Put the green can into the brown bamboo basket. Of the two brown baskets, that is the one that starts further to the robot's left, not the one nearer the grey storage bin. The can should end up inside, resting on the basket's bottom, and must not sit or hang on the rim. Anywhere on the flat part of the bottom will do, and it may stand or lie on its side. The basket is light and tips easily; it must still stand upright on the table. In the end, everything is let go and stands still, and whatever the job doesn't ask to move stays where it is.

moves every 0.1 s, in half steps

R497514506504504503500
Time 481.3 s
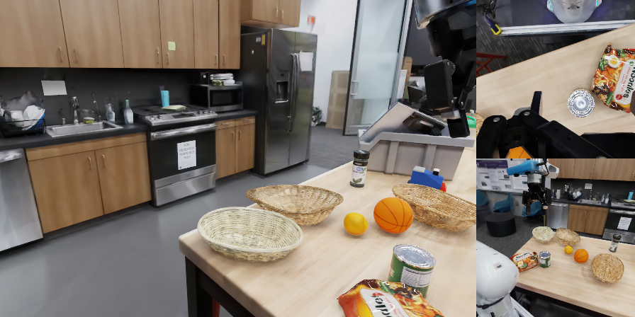C518 R586523346528593478411517459089e629465261

R495530512506508506500
R488568527514516513500
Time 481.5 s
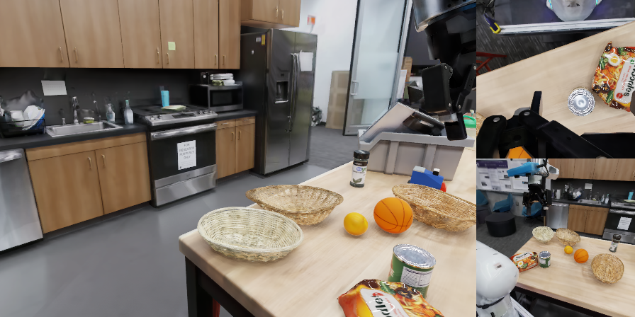C518 R585525347527594479410517460089e629465261

R485600538521524521500
R485638543526532527500
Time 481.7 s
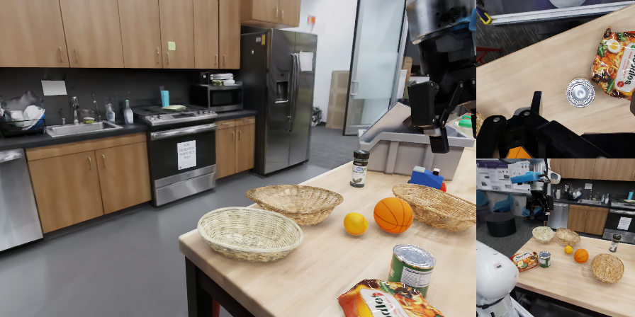C518 R584530350524595482408516463089e629465261

R487662542528536530500
R491666533530536529500
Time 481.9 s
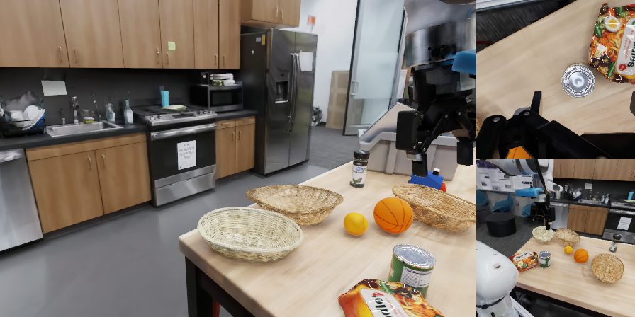C518 R582545355514598487404511473089e629466259

R493660525530536529500
R496634514524530523500
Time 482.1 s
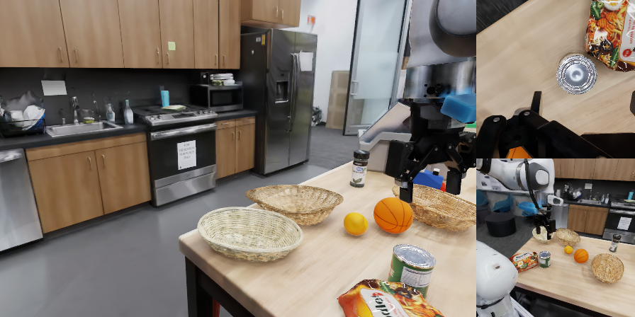C518 R581554357509599492402507479089e630467258

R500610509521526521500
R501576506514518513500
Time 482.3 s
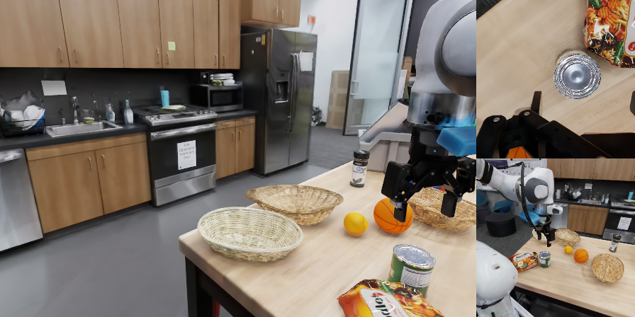C518 R581566358503600496401503486089e630467257

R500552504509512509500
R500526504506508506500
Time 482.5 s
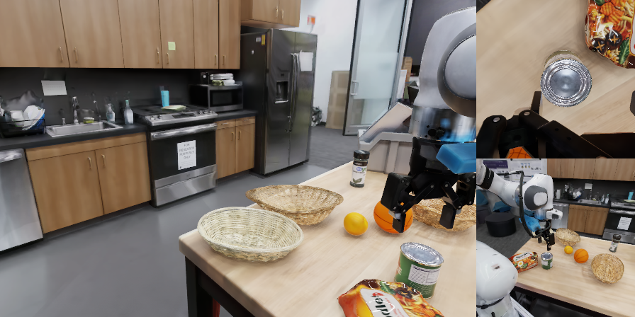C518 R581570358502600498401502488089e630467256

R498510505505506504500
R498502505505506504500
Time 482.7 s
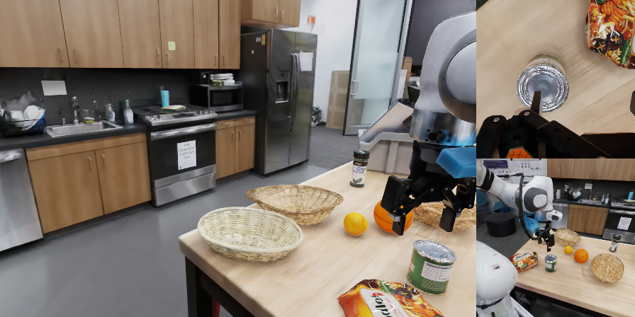C518 R581571358502600498401502488089e630467256

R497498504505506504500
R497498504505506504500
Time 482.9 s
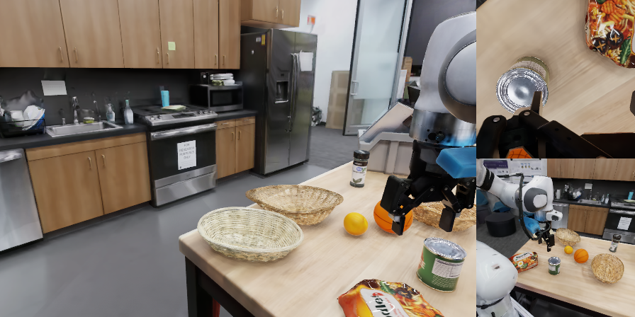C518 R581571358501600499401501489089e630467256

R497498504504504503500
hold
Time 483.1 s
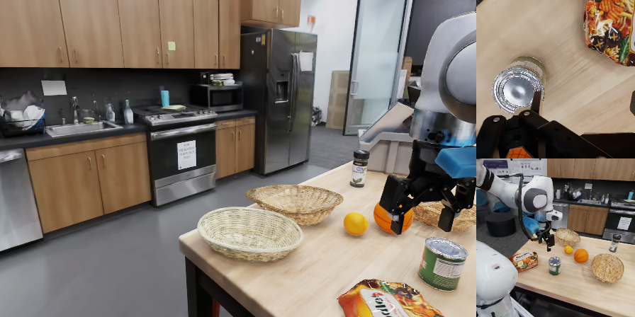C518 R581571359501600499401500489089e630467256

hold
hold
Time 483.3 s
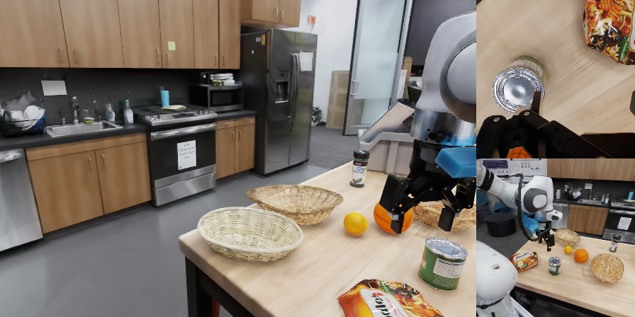C518 R581571359500600500400500490089e630468256

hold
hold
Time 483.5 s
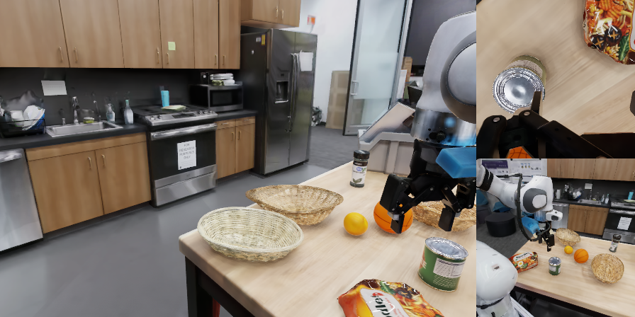C518 R581571359500600500400500490089e630468255

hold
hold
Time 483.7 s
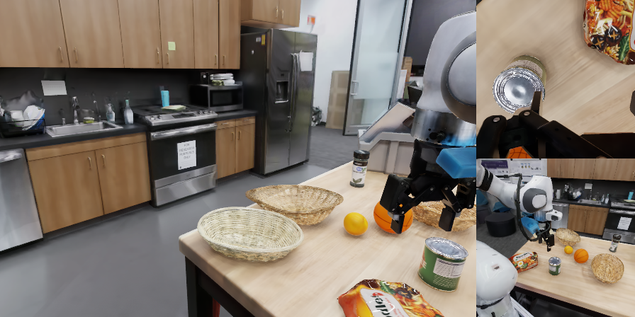C518 R581571359500600500400500490089e630468255

hold
R514502504
R525502509
R555504520
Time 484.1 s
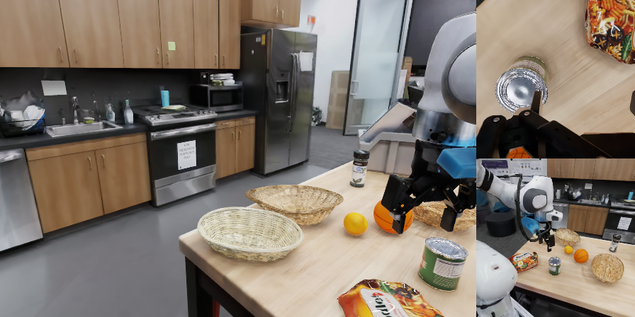C518 R582571359500600500400500492089e629468255

R582506527
R594508532
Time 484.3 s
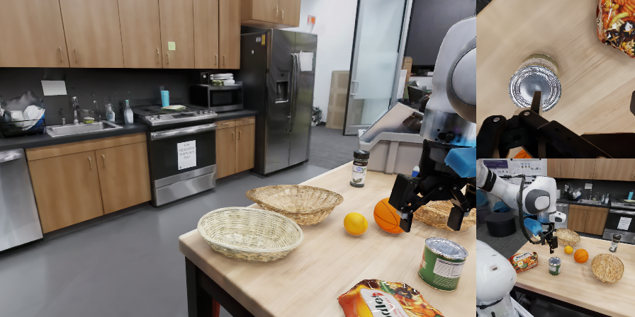C518 R588571361500600500400500493089e628468254

R593512531
R571520524500494500500
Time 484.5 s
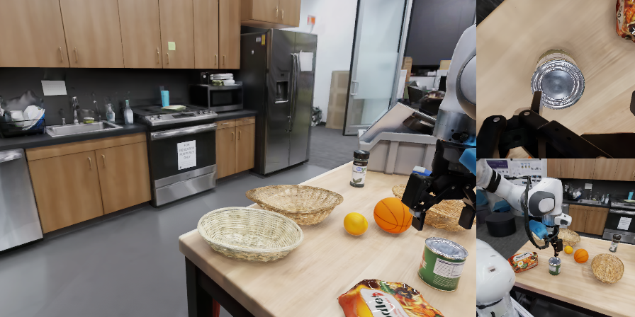C518 R593572363500600500400500493089e628468254

R553528516500494500500
R534552511499492498500
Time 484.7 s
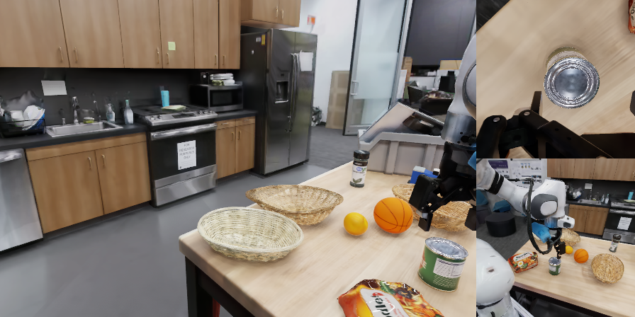C518 R598574364499600501400499494089e627468255

R520574507499492498500
R515584506496492497500
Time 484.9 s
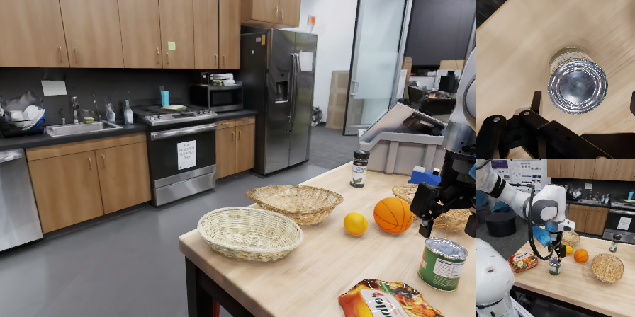C518 R598579365499600502400499494089e627467256

R511586503496492497500
R510568506496492497500
